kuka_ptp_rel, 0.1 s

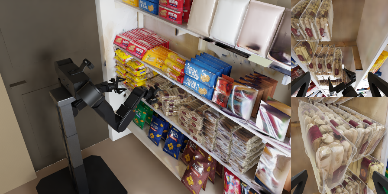R joints -29 -4 9 -97 -113 -65 -34, 684 -132 187, 85 -10 -52, -51 6 -86, 100. L joints -2 -3 -1 116 92 24 -19, 554 142 201, 93 -36 -1, 0 -1 100, 89. Torso joints 40. Base. Camera -365 -1431 1321, 48 67 -56, 81 -58 0

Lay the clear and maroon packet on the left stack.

R: PTP_REL {A1 0.00, A2 0.00, A3 0.01, A4 -0.06, A5 -0.01, A6 1.65, A7 0.11}
L: GRIP(88.8)
